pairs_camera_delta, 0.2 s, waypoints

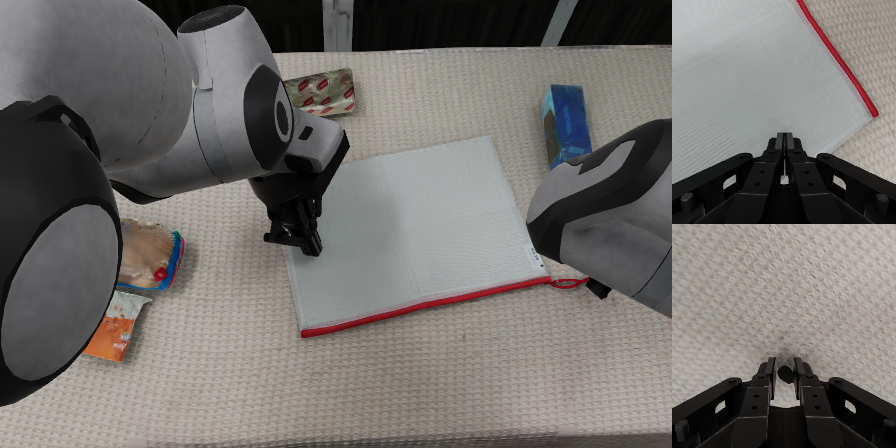R 343 70 837, 1 43 90, -74 61 -28, 16. L -34 25 865, 27 69 67, -38 72 -58, 1. Camera 824, 0 -41 -91

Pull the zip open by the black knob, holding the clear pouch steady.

R: position x=-1 y=-1 z=-3 rotation rx=+0.5 ry=-0.3 rz=+0.2 grip=-16 | L: position x=-1 y=+7 z=+11 rotation rx=-0.3 ry=-0.1 rz=+0.2 grip=-1
